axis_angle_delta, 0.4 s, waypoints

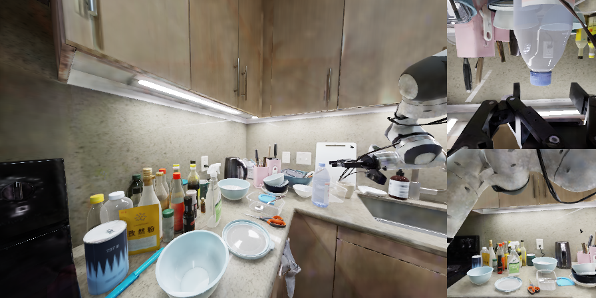R 516 -385 253, 84 52 -17, -52 85 0, 65. Camera 176 480 391, 89 -46 -7, -46 -89 0

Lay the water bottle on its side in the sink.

position: 3.5 2.1 -1.2; rotation: -0.26 0.87 0.41 0.5; gripper: 6.5
